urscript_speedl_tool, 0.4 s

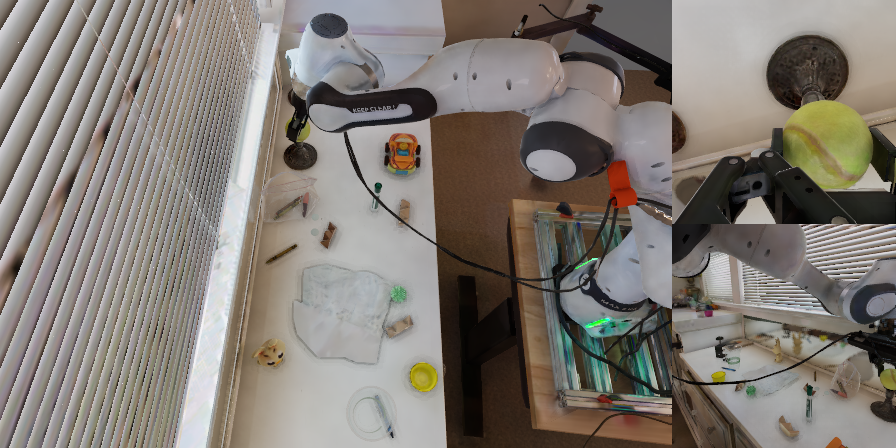R -96 868 708, -24 97 9, -35 0 -94, 64. Camera 989, 0 89 45, 100 0 0

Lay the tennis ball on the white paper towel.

speedl(in_tool([-0.006, 0.001, -0.017, 0.00, 0.00, 0.00]), a=5)
rq_move(185)
